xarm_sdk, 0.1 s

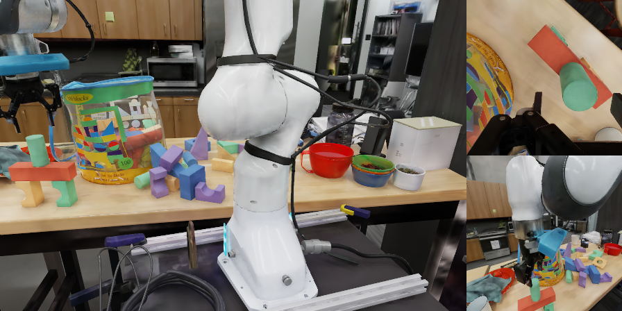R 324 470 212, 2 -1 -100, -48 88 -2, 70. Camera -494 203 421, 89 -26 -37, -28 -96 0
arm.set_servo_cartesian([324.3, 470.0, 211.5, -178.6, 0.8, -151.5])
arm.set_gripper_position(672)

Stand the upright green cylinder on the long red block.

arm.set_servo_cartesian([305.7, 471.8, 254.1, -179.9, 0.1, -150.6])
arm.set_gripper_position(680)
